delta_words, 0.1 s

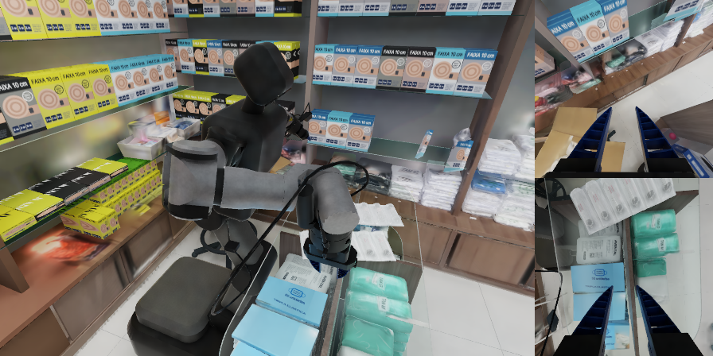R 156 564 523, 14 95 28, 91 -1 -42, 42. L 223 591 1548, 55 64 53, 63 10 -77, 43. Camera 693, 0 48 88, 100 0 0

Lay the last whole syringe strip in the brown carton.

R right 0 open 1 L right 63 up 38 near 85 tipaway 7 cw 21 open 1
